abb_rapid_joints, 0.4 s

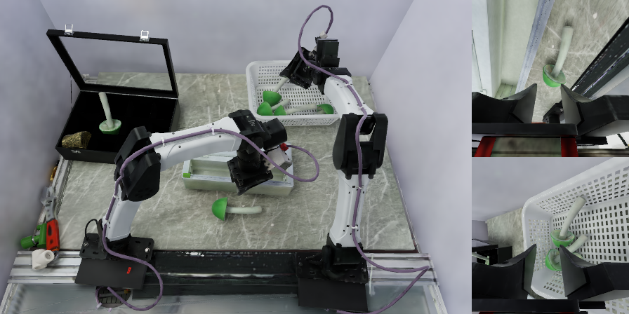R joints 7 129 110 -17 -18 31, 589 -159 163, 72 41 -55, 2 -82 -58, 41. L joints -59 118 105 -74 6 6, 185 -26 126, -6 -11 -99, -90 -42 10, 43. Camera -191 -28 939, 50 2 -87, 8 -100 2
T_ROB_R: MoveAbsJ [7.3,128.5,109.9,-17.4,-18.4,30.7], vmax, fine, tool0;
T_ROB_R: g_MoveTo 41.3;
T_ROB_L: MoveAbsJ [-58.8,118.1,105.4,-73.5,5.7,6.0], vmax, fine, tool0;
T_ROB_L: g_MoveTo 43.4;

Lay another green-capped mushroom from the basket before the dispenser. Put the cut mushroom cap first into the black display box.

T_ROB_R: MoveAbsJ [5.0,137.7,125.1,-27.9,-14.6,40.2], vmax, fine, tool0;
T_ROB_R: g_MoveTo 41.9;
T_ROB_L: MoveAbsJ [-65.3,122.3,110.3,-75.8,0.8,8.5], vmax, fine, tool0;
T_ROB_L: g_MoveTo 44.4;
